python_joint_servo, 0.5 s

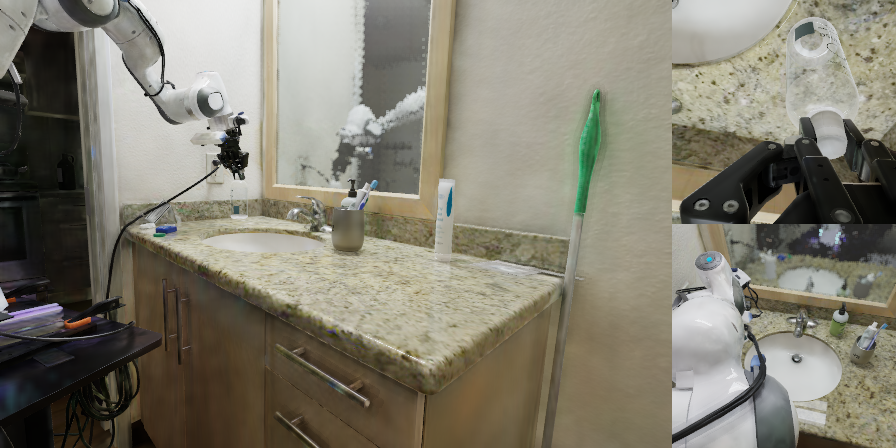R joints -8 26 9 -97 -11 143 14, 760 -15 176, 36 -6 -93, 15 99 0, 26. Camera -289 -828 204, 91 38 -14, 39 -92 3
arm.servo_j([-0.142, 0.447, 0.153, -1.686, -0.196, 2.503, 0.248])
arm.gripper.move(0.026)

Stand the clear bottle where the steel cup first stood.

arm.servo_j([-0.138, 0.467, 0.153, -1.730, -0.204, 2.570, 0.249])
arm.gripper.move(0.056)
